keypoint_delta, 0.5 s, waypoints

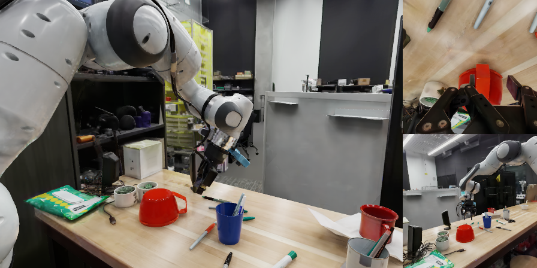R -12 341 788, -45 89 -5, 16 3 -99, 56. Camera 437, 0 19 98, 100 0 0

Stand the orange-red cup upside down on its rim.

R493432498519510505517506495
